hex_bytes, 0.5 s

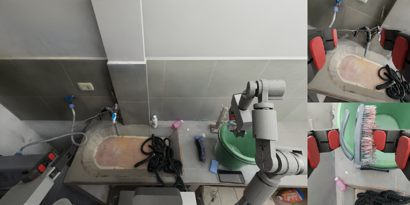R 534 764 526, 32 92 22, -4 25 -97, 47. L -498 677 313, 0 36 93, 95 -29 11, 106. Camera 1109, -1 71 70, 100 2 0

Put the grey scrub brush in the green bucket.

8B0B13D995727148D8A6B800800800800800800000
